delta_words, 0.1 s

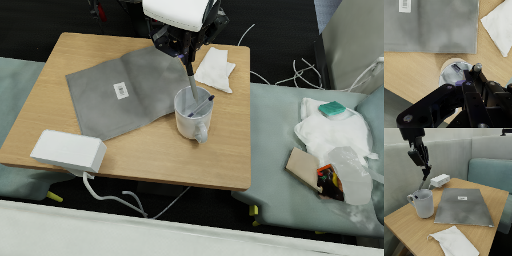R -8 322 322, -8 98 19, 90 -2 44, 11. Camera 552, 0 89 46, 100 0 0

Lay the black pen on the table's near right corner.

R left 59 down 1 away 50 tipnear 4 ccw 10 tipright 8 close 11
